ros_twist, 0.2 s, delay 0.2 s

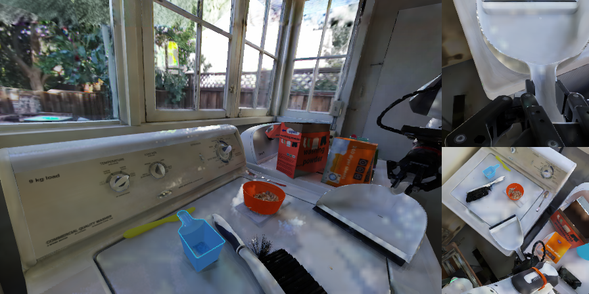R 406 -36 115, 11 73 -68, 99 -15 0, 28. Camera 339 680 339, 78 -57 -27, -58 -81 7

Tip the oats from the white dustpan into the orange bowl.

twist: {linear: {x: -0.001, y: 0.001, z: 0.002}, angular: {x: 0.00, y: 0.00, z: 0.00}}
gripper: {position: 0.050}
